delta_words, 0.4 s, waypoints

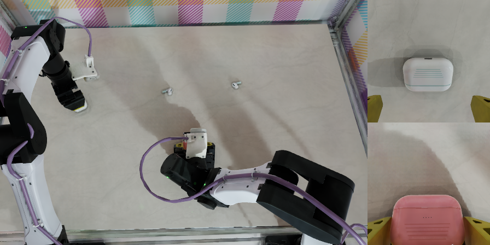R 23 799 297, -4 57 82, 100 0 5, 60. L -341 751 447, 0 100 -1, 49 -1 -87, 80. Camera 812, -1 91 42, 100 1 0

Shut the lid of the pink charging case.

R right 4 cw 1 tipright 1 close 41 L tipaway 0 open 1
